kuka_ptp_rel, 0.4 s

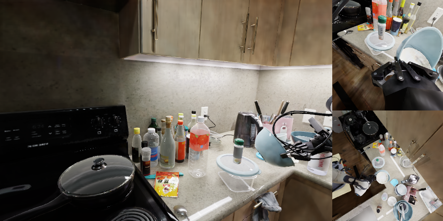R joints -33 29 -12 -118 84 120 31, 554 -299 157, 70 44 -56, 61 -78 15, 4. Camera 172 475 490, 89 -42 -20, -42 -91 2

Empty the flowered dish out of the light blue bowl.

PTP_REL {A1 -0.41, A2 0.05, A3 0.23, A4 0.05, A5 0.43, A6 -0.15, A7 -0.16}
GRIP(0.3)
